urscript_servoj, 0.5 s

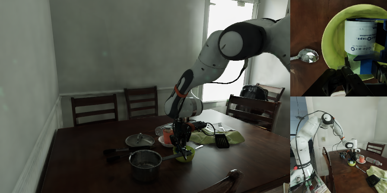R joints -7 38 -17 -112 22 148 -14, 555 -248 43, 0 0 -100, 38 92 0, 39. Camera 175 574 538, 59 -77 -22, -79 -61 1
servoj([-0.1158, 0.6665, -0.2907, -1.9618, 0.3776, 2.5912, -0.2521])
rq_move(144)

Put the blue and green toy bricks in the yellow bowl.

servoj([-0.1138, 0.6592, -0.2924, -1.9674, 0.3760, 2.5882, -0.2511])
rq_move(101)
